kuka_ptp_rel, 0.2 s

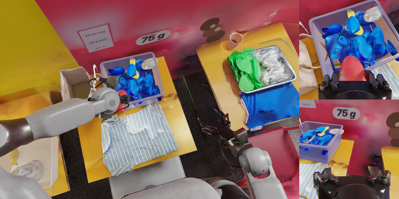R joints -126 64 70 135 34 -25 -20, 304 -345 281, 80 17 -57, 22 -98 1, 88. L joints -44 -64 92 -104 -147 21 -45, 496 10 259, 32 -16 -93, -40 -92 2, 55. Camera 141 -29 1256, 29 -8 -95, -27 -96 0

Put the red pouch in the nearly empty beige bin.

R: PTP_REL {A1 -0.07, A2 -0.06, A3 0.05, A4 0.00, A5 0.04, A6 0.02, A7 0.08}
L: PTP_REL {A1 -0.09, A2 6.26, A3 -0.60, A4 -8.35, A5 -2.53, A6 -3.73, A7 -5.01}
L: GRIP(14.1)
